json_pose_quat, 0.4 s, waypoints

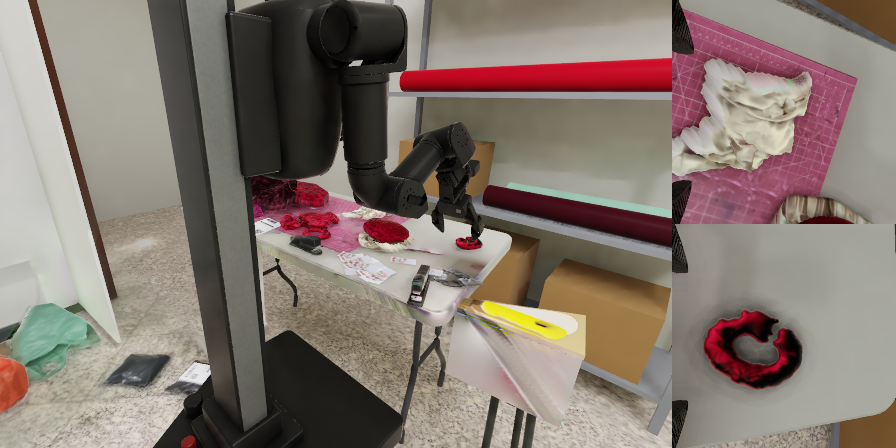R 464 -236 44, 44 3 -90, 6 -100 0, 92. L 501 200 131, 12 -26 -96, -91 -42 0, 92. Camera -487 -668 468, 65 67 -36, 72 -70 0
{"right": {"position": [0.464, -0.236, 0.044], "rotation": [0.008, -0.973, -0.031, -0.228], "gripper": 0.092}, "left": {"position": [0.501, 0.200, 0.131], "rotation": [0.079, 0.833, -0.534, 0.121], "gripper": 0.092}}

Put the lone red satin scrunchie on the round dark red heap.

{"right": {"position": [0.519, -0.245, 0.029], "rotation": [-0.003, -0.978, 0.002, -0.210]}}
